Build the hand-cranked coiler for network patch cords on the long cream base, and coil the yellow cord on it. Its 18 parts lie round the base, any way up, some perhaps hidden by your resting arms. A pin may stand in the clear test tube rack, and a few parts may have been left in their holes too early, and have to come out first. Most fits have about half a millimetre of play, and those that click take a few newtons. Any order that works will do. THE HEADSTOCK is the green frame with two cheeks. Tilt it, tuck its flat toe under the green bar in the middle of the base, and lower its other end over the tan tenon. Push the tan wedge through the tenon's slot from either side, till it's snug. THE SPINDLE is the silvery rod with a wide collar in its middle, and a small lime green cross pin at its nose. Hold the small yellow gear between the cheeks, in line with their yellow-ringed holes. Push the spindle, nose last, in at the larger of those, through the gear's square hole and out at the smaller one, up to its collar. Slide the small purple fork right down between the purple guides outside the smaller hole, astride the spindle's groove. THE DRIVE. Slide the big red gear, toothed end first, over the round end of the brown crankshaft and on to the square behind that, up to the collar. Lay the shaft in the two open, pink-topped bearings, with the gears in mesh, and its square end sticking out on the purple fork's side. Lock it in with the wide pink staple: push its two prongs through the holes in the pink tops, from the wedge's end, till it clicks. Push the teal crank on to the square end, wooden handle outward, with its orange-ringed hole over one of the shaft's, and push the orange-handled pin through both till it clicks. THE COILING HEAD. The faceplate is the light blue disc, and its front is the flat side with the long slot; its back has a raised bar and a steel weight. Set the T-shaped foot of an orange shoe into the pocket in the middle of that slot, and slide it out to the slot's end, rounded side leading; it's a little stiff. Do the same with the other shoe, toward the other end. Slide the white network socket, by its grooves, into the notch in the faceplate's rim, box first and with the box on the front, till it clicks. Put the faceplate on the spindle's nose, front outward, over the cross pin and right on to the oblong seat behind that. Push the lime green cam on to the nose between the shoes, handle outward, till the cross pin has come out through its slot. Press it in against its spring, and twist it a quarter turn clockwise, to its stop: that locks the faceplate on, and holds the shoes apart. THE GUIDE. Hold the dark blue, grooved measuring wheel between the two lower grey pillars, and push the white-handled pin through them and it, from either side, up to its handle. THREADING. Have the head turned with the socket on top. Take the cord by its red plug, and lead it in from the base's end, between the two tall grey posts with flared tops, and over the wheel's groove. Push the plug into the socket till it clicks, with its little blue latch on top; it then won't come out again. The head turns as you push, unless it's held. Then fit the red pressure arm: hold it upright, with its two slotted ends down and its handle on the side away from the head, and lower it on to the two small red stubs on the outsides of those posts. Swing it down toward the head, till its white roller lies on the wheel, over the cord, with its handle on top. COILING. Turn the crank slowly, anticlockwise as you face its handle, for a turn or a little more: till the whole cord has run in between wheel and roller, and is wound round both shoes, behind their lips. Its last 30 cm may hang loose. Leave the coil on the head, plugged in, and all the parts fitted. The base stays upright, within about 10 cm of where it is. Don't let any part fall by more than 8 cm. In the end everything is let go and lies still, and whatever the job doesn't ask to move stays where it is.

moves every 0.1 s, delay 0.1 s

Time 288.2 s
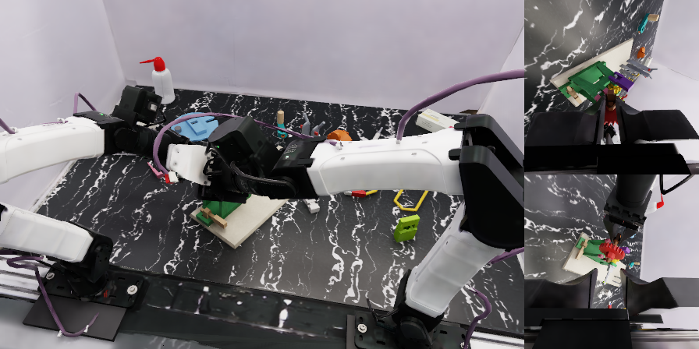C544 R477632391443553562511430570047 L465647414549570552545428553020

L499508501497500502490
L498509499497500502490
L497510499497500502490
L497513499496499502490
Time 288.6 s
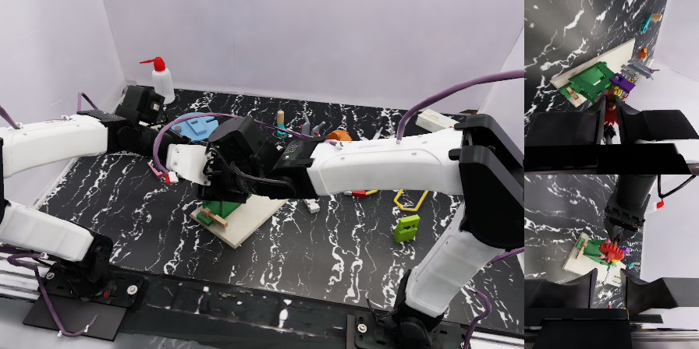C544 R477632391443553562511430570047 L465648415549570551545429554020

L496515499495499503490
L496516499495499503490
L497515498495499503490
L496514498496499503490
L496513498496499503490
L496513498496499503490
